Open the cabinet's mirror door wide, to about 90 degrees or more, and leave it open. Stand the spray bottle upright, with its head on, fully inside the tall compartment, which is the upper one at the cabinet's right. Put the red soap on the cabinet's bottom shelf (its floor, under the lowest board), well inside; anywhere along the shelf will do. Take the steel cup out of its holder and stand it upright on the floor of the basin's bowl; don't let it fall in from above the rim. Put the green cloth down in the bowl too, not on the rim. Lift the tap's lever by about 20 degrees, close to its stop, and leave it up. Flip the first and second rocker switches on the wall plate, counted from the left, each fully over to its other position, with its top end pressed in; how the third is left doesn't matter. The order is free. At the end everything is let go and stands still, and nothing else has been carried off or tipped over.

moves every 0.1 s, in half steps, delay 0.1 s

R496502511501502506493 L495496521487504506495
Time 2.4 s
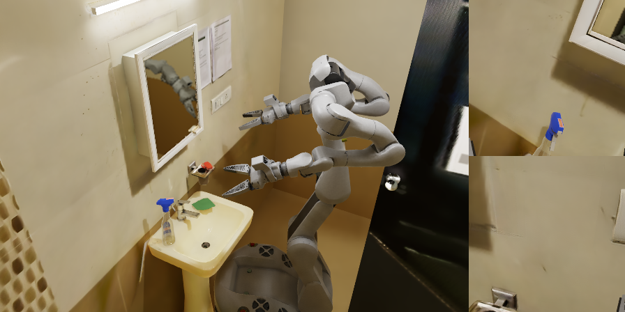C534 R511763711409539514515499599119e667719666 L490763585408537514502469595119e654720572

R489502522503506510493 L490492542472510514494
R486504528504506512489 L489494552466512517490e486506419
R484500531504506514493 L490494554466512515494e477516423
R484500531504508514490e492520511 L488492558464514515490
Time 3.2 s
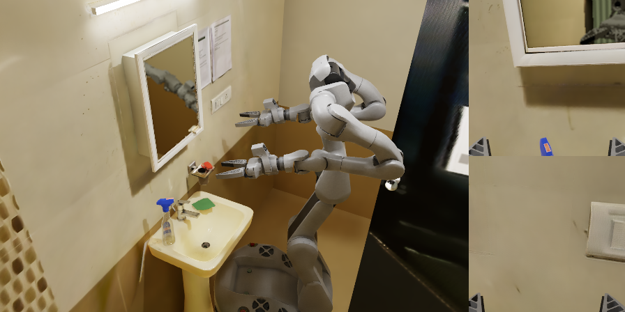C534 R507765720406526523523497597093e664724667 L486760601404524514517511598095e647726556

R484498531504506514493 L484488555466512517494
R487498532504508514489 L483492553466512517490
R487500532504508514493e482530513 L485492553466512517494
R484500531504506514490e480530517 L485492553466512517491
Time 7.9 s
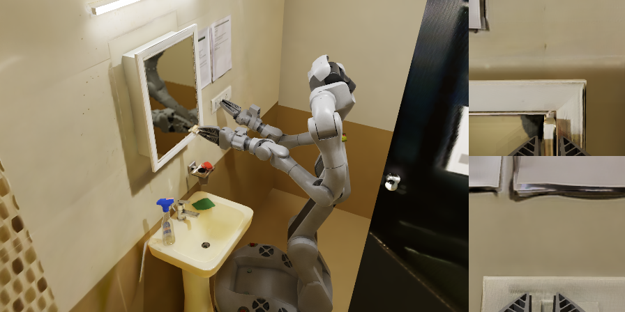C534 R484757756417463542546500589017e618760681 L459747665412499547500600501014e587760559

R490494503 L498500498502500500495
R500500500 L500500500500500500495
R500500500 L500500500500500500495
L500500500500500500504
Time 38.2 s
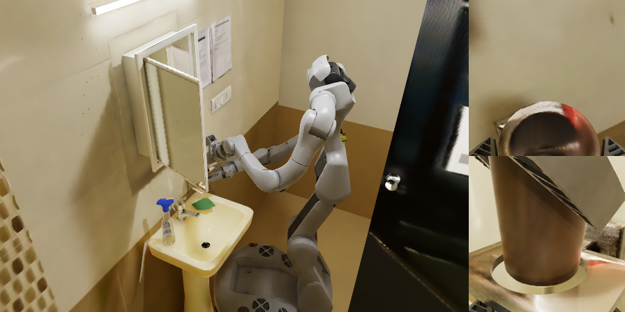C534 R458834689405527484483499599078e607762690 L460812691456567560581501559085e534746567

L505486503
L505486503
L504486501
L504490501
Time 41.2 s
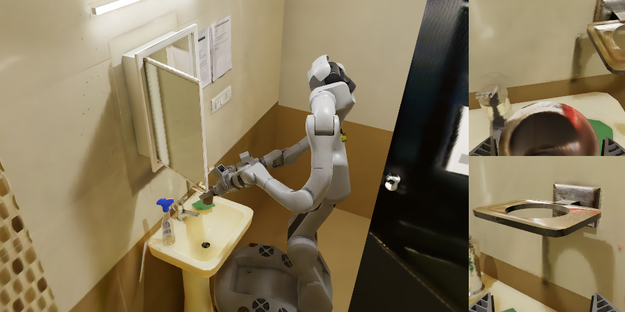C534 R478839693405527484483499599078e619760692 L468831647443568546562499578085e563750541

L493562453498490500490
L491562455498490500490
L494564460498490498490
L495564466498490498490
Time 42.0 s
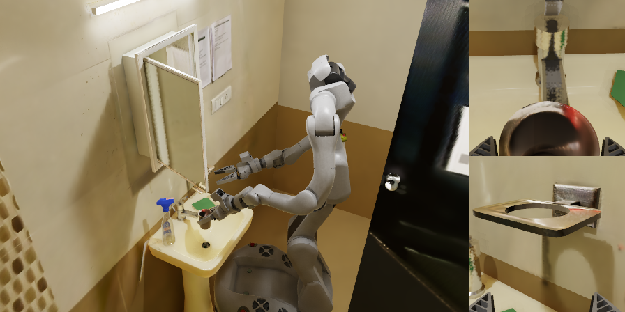C534 R478839693405527484483499599078e619760692 L465856631437569536549500587084e567753544

L494566485500494500490
L492566489500494502490
L492566489500494502490e491518548
L493568491500494500490
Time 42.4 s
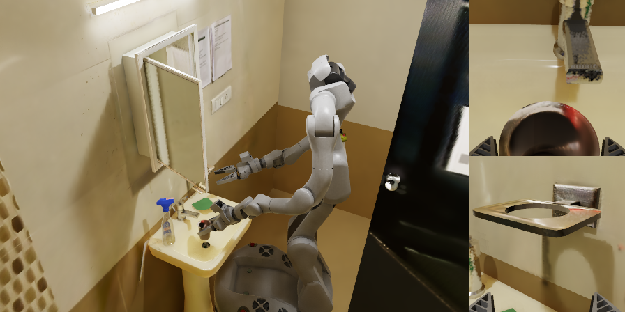C534 R478839693405527484483499599078e619760692 L464870626435569532544500590084e565755551

L495566495500494500490
L493560495500496502490
L494552501
L495546505
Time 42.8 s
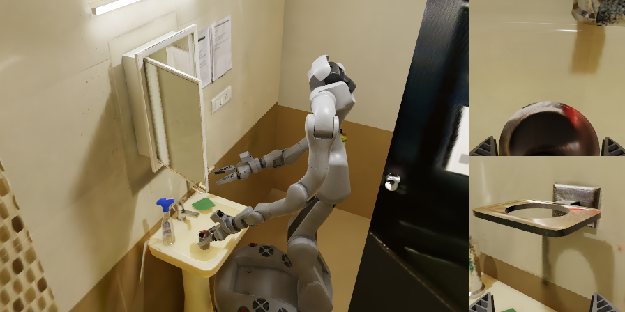C534 R478839693405527484483499599078e619760692 L463884623434570529540500592084e561757561

L494530511
L494514511
L496502511
L499500510
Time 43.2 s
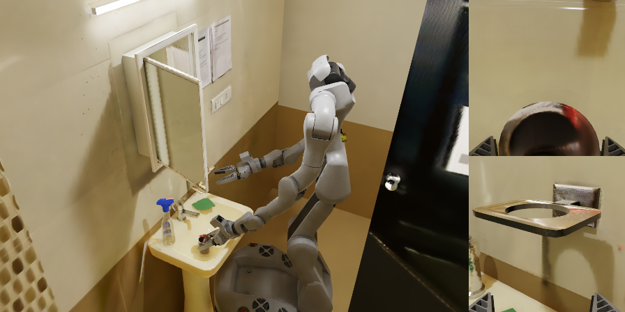C534 R478839693405527484483499599078e619760692 L463890623434569528539500592084e554757570

L501498510500502500527
L501498508500502500527
L501500506500502500525
L504502499498502500505
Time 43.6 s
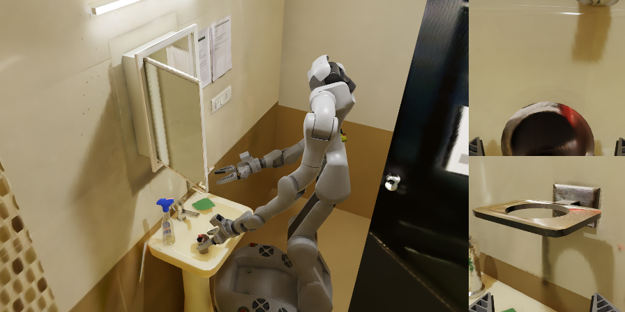C534 R478839693405527484483499599078e619760692 L462890624434569529540499592107e553756570

hold
hold
L502504498
L513484492
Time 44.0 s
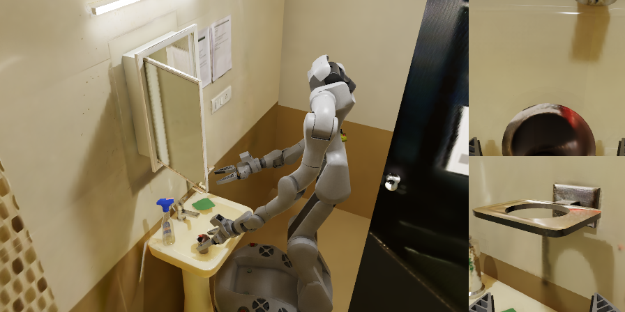C534 R478839693405527484483499599078e619760692 L462890624434569529540500592109e553757570

L511474494
L530468482
L529454476500496502500
L530446471502494502500
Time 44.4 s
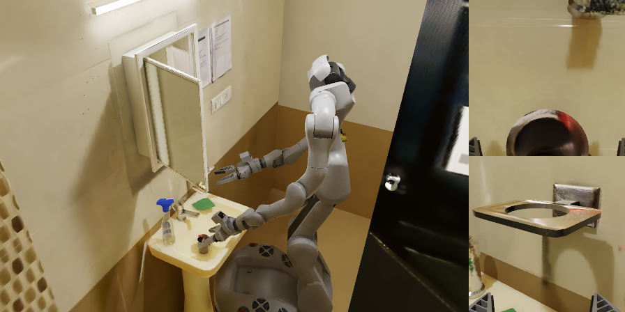C534 R478839693405527484483499599078e619760692 L465883623433568529541501591109e562758561

L512446470503486508492
L491444467504480514492
L478444473504478516489
L472442474506478515494
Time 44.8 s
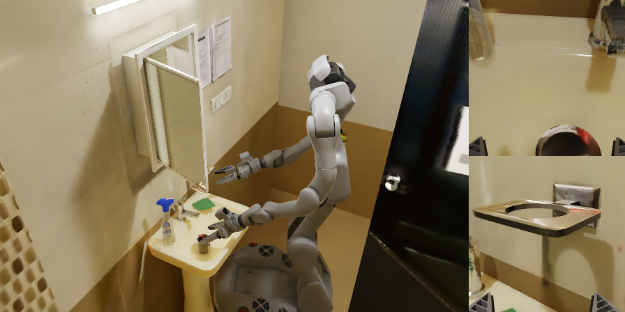C534 R478839693405527484483499599078e619760692 L464872617426563523531502595099e573758553

L471442478507478517489e535508515
L470442476505478518493e531510522
L473442482507478517489
L469440480505478518492
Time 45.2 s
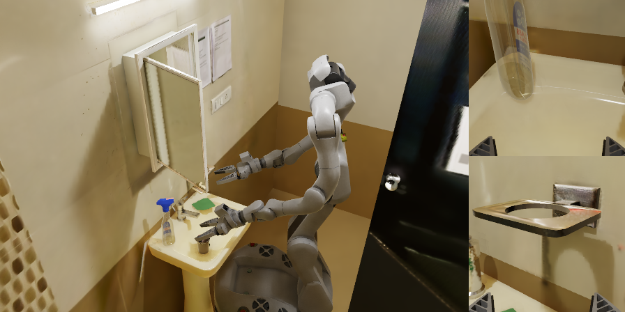C534 R478839693405527484483499599078e619760691 L458860612416553513516502599084e578759556

R496524486500500488511 L467438483505478518490
R494548471502502475511 L468438487504478516495
R494560462506502469516 L468438490502478514500
R496562458506502469512 L465434495502480514500
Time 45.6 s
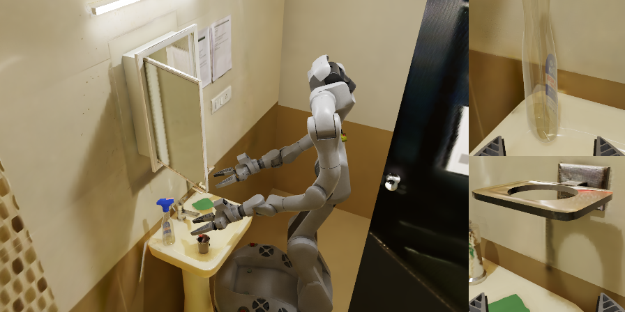C534 R477844690408537485484500599090e620760691 L452849608410543500501501600072e580760560

R495556464504502471517 L464434501502482512500
R491544469502502475512 L470444504501484510500
R488532475503502481506 L477456507501488508500
R492518485503500492500 L487474506503494504500
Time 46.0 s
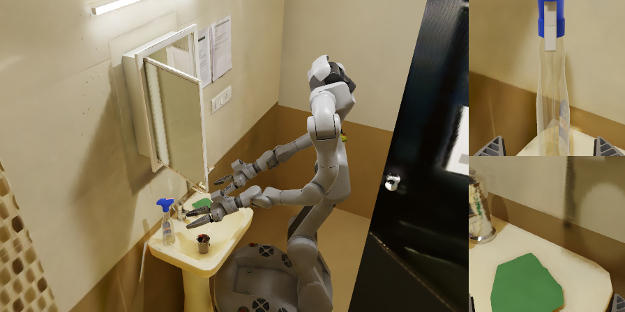C534 R477855683417555487485501599108e618760688 L446837608407536489489500599072e578761566

R492514489503500492511 L488480504500494502494
R492518489503500490511 L488480502500494502494
R492516487503500492506 L489478506501494504500
R492510489503500493500 L491480505
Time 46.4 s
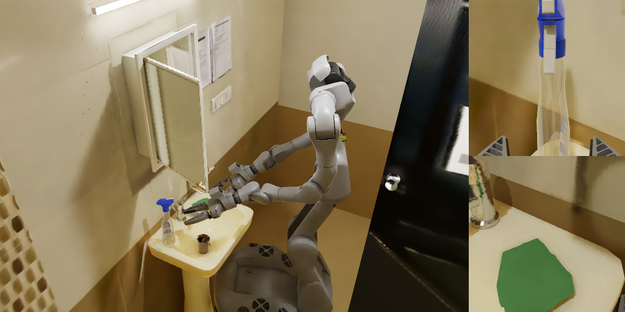C534 R477859681421560488486500599118e616761687 L444833608407534485485500599066e577762568

R495510491501500494500 L493484505500496502500
R493508493501500496500 L492486501
R493508493501500496500 L492486503500496502500
R495510493503500493500 L492486503e505502518
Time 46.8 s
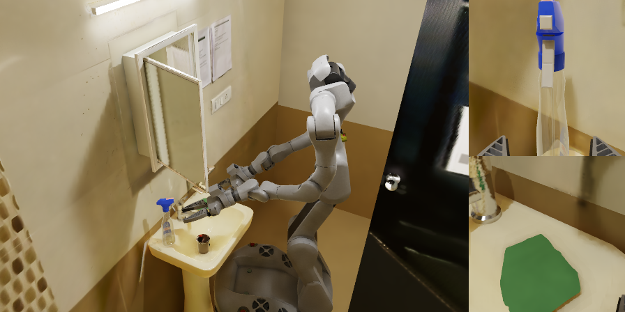C534 R476861680423563489486501599118e614761686 L442831609407533483482500598066e577762570

R497510494503500493500 L492488503500498502500e505502518
R495504497
R494500499
R496498499
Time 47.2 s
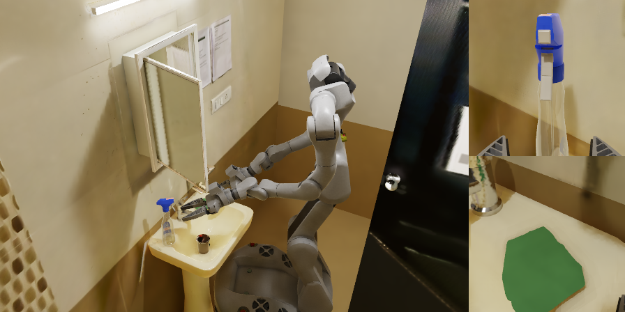C534 R476863679425566489486500599118e612761685 L441828609407532482481500598066e577762572

hold
hold
R471512496 L475504498500500500495
R445522494 L450506493500500500495
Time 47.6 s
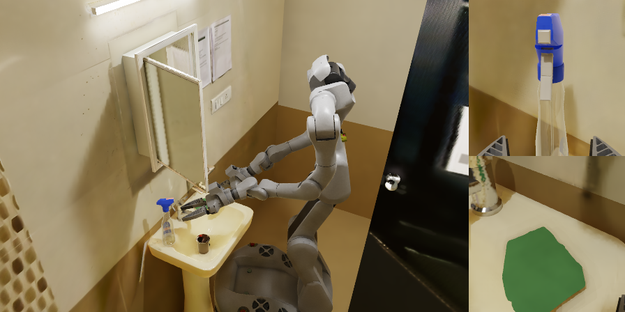C534 R475863678426566489486500599118e611761685 L441829609407532482481500598065e576762572

R426522495500500502495 L436502489502498502493
R422518493500500502495 L432502490502498502495
R443510494 L432502492502500502492
R463502495 L432500492502500502495
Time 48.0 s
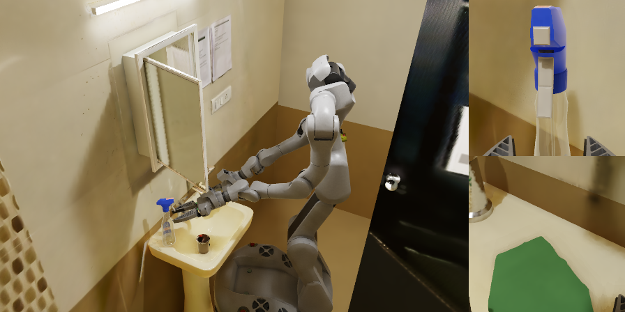C534 R464869678426566490486500599114e598762683 L429831607407532482481500598054e567761574

R479504497 L450498493
R485504496 L467494495
R489502496500500502460 L483496496502498500460
R491500495500500502460 L490498497502498500460
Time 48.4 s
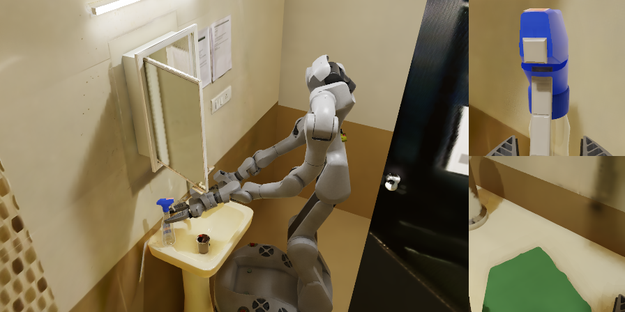C534 R460870677426566490486500599104e592762682 L421831606407531482481500598041e559759576

R500500500500500500460 L500500500500500500469
R500500500500500500460 L500500500500500500470
R502500500500500500460 L500500500500500500470
R504502499500500500460 L500500500500500500470
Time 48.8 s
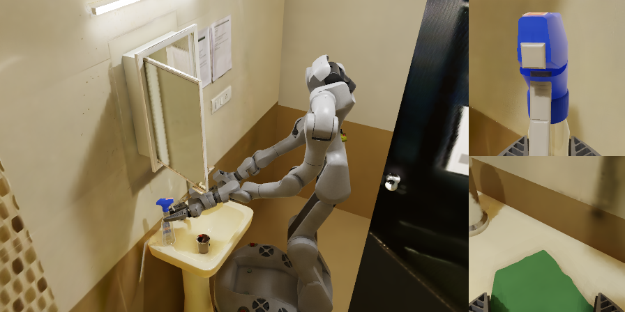C534 R459869677425565490486500599083e593762682 L421830606407531482481500598031e559759576

hold
R521484491 L500486498
R540464482 L500470498
R558464479 L506454497
R564470479 L510448497
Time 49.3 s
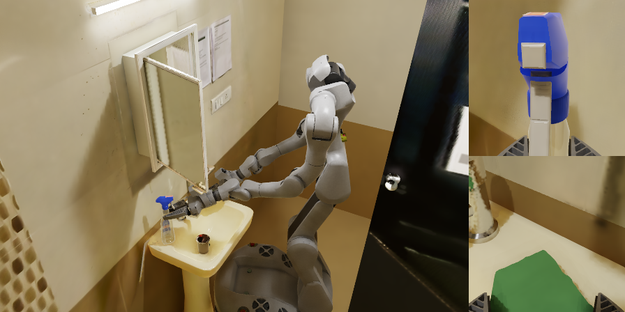C534 R463863675424565490486500599083e599762682 L420826606407531482482500598031e561759575

R542488486 L508468497
R521502495 L505490495
R506504501 L501500496
R504502501 L499500496
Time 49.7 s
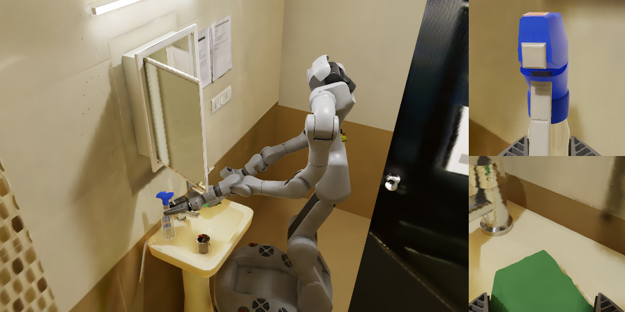C534 R469861672425565490486500599083e607761682 L421821606407531483482500598031e564760572

R504502501 L499500496
R504502501 L499500496
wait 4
R509510476501498496490 L517476508500506500490
R519518453501496490490 L533454515500512500490
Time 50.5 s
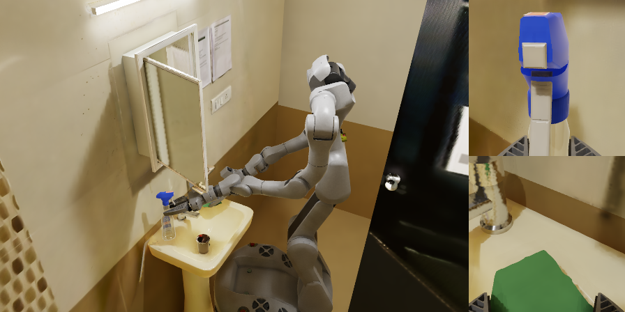C534 R469861673425565490486500599083e607761682 L421821606407531482481500598031e564760572

R522518440500496488490 L545448520500514500490
R518516443501496490490 L548450521502516498490
R514520443501496490490 L548450523502516498490
R513528448500496488490 L548448521500516500490
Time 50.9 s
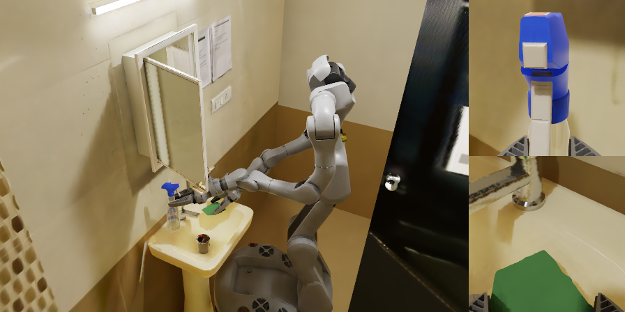C534 R475866661431572488483500599083e607761678 L429809609405531491491499600031e575761564

R511540454500494486490 L545448520500516500490
R508544460502494488490 L545448520500516498490
R506550469502496488490 L543446518500516498490
R502556473502496488490 L541444520500518500490
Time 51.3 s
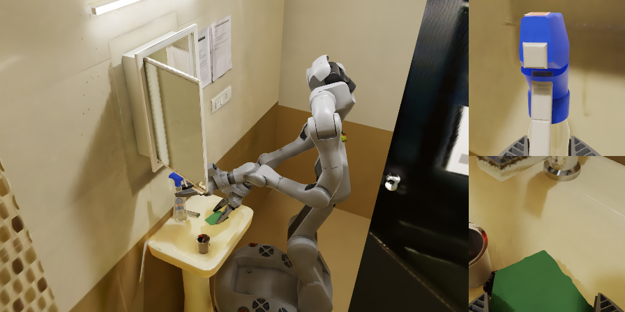C534 R479874652439578487479500598083e601760674 L437797613405531501501499600031e583759556

R497558480502496488490 L537442521500518500490e534488469
R493554481502496488490 L536442523500518500490e530486469
R489548483503496490490 L534440523500520500490
R487542484501498494490 L530438524500522500490
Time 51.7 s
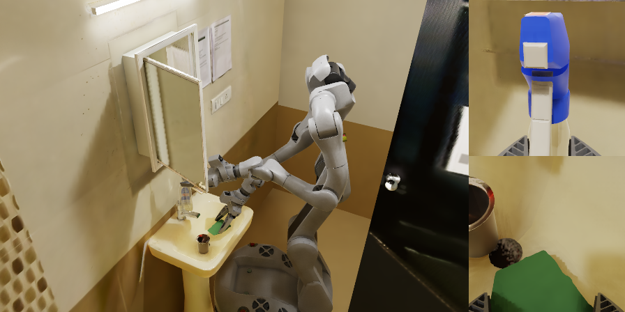C534 R481886649447584487477500597083e591759671 L443787617406531511511499599031e588757550

R486532488 L526436523498522500490
R487524492 L524436525498524500490
R487510494498500500518 L520434525500524500490
R487498496498500500518 L518432526500524500490e490486475
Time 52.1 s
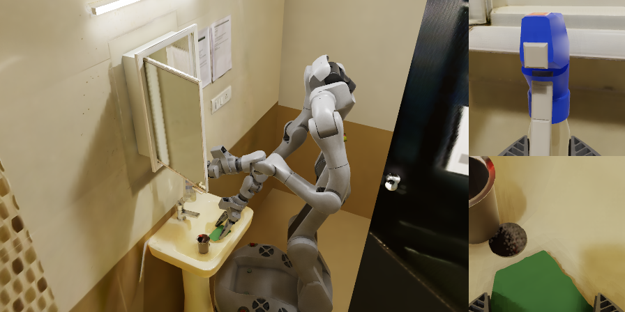C534 R481895647451586487475500597083e579756668 L449772621409531527528499596031e589753541

R489494496498500502517 L516432526500526500490
R495498497 L514428526500526500490
R512472502 L514428526498524500490
R527446506 L512426527498524502490
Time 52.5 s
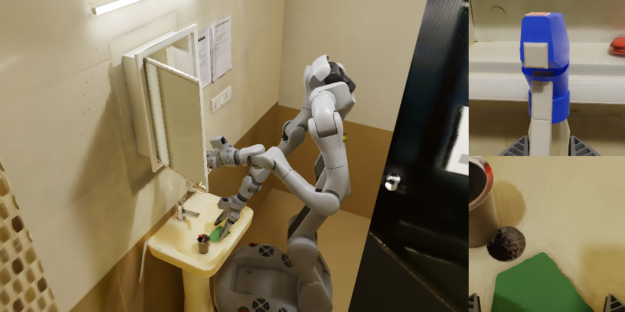C534 R480893647450585487476500597099e580756669 L451759626415532542544498590030e585749536

R549444517499498504500e621528541 L512426527500526502490
R554450522497496507500e612520544 L512428525500526500490
R549452531497496508500 L510428525498526500490
R545450530497496510500 L510424525498524502490
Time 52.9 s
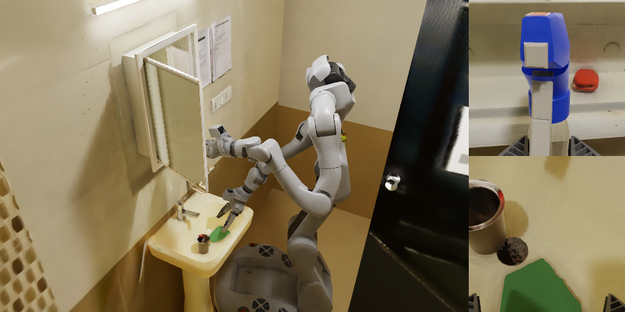C534 R485881650446582484474501597099e599761676 L454746630424532556559498581030e576746532

R543452530497496510500 L509424521498524502490
R541450530497496510500 L507426519500524502490e437456471
R539448531497496510500 L505426518500520502490e437448467
R538446527496496511500 L502428514498518502490
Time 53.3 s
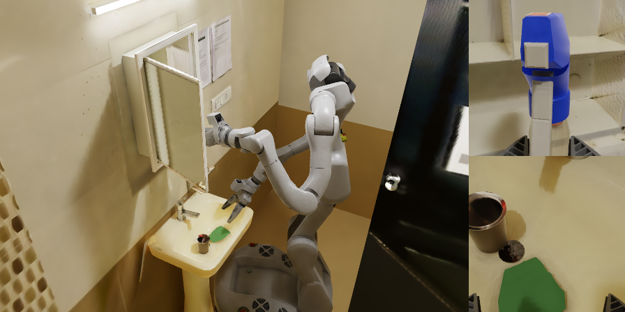C534 R492870655440578482471500596099e616760683 L457731635435532569572498569030e564741529

R536446527496496513500 L499426508498516502490
R536444525496496513500 L501424510498514502490
R524468515497498507500 L501422510500512502490e446436476
R513490504 L499420508500512502490e455422466
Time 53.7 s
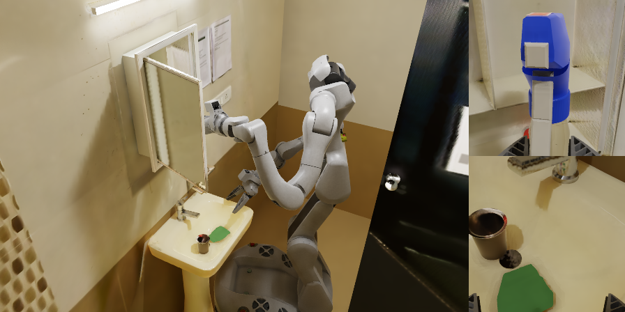C534 R498860661434572478469500595099e628757689 L458717639443532576580498560030e551732526

L494424501498508502490
L494422501498506502490
L496422503e467424479
L496420501e479410469
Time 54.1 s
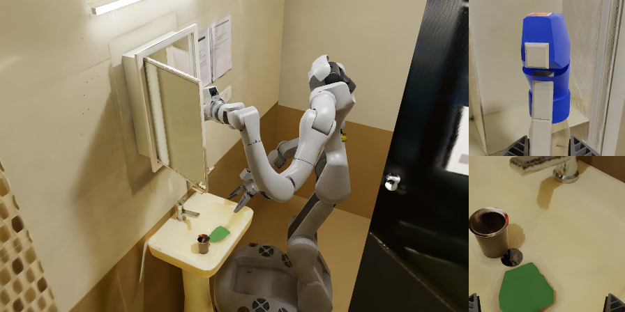C534 R499859661434572478469500595099e629756690 L459705640448532579583498555030e543721523

L489418494
L489418494
L491418495e500406476
L492416497e510398472
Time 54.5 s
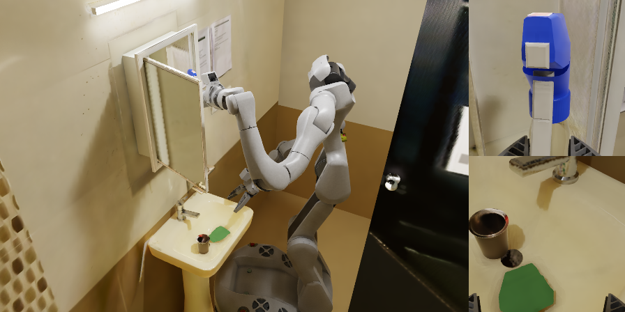C534 R499859661434572478469501595099e629756690 L459689641449533579584498555030e538703519

L484416500501496504490
L481416509501496504490
L474430528e471432512
L466442543e463444522
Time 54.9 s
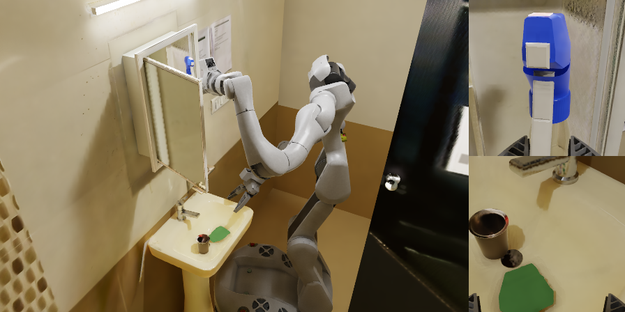C534 R499859661434572478469501595099e629756690 L456677643448534579583498556030e535687518

L463458550503498506490
L462472558503498506490
L461490562
L461492562
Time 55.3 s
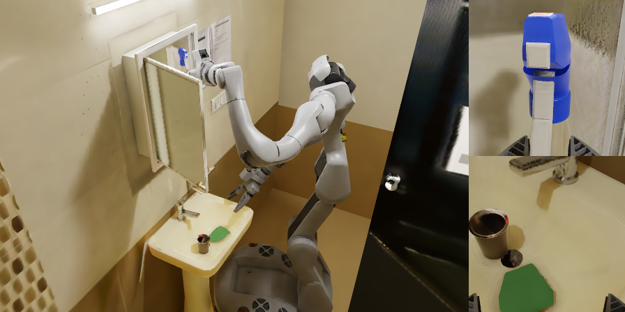C534 R499859661434572478469501595099e629756690 L449673652447533578582498557030e527681523

L478490540e477482522
L481492535e484480516
L474490532
L477494536
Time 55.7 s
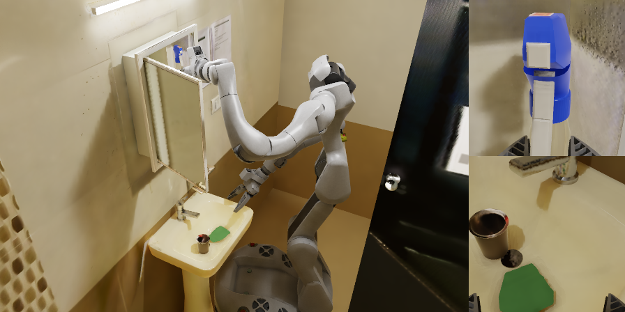C534 R499859661434572478469501595099e629756690 L443673662446532578582499557030e520679529

L490494526
L491498522
L487500520
L489500522
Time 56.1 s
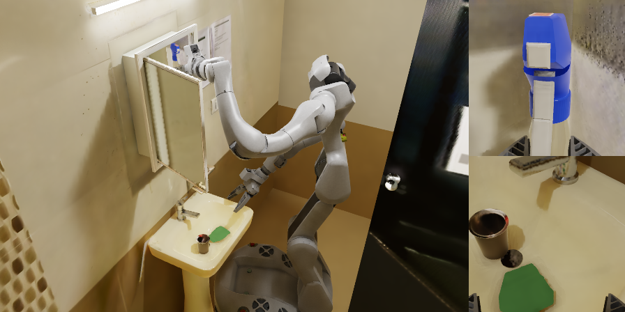C534 R499859661434572478469501595099e629756690 L440673666446532578582499557030e517678533

L490498518
L492498513e497488505
L496504511e500490500
L494502503
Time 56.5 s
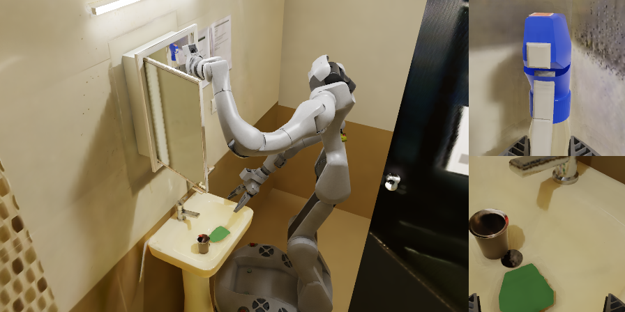C534 R499859661434572478469501595099e629756690 L438674670447532578582498557030e515677535

L496506503
L499510506
L499508506
L501504504
